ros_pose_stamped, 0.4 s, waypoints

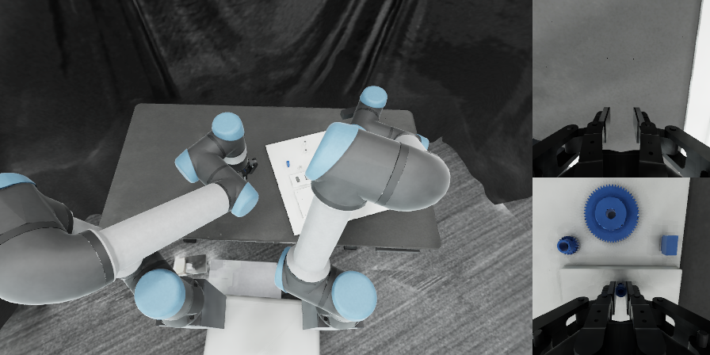R 541 -344 47, -1 0 -100, 27 -96 0, 11. L 372 71 138, 0 0 -100, 28 -96 0, 27. Camera -92 -42 1046, 46 2 -89, 1 -100 -2
right_pose: {position: {x: 0.5408, y: -0.3438, z: 0.0468}, orientation: {x: -0.990, y: -0.139, z: 0.004, w: 0.002}}
right_gripper: {position: 0.0112}
left_pose: {position: {x: 0.3723, y: 0.0707, z: 0.1384}, orientation: {x: -0.990, y: -0.141, z: -0.003, w: 0.000}}
left_gripper: {position: 0.0267}

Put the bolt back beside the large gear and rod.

right_pose: {position: {x: 0.5398, y: -0.3429, z: 0.0436}, orientation: {x: -0.990, y: -0.139, z: 0.005, w: 0.003}}
right_gripper: {position: 0.0000}
left_pose: {position: {x: 0.3723, y: 0.0707, z: 0.1383}, orientation: {x: -0.990, y: -0.141, z: -0.002, w: 0.000}}
left_gripper: {position: 0.0271}
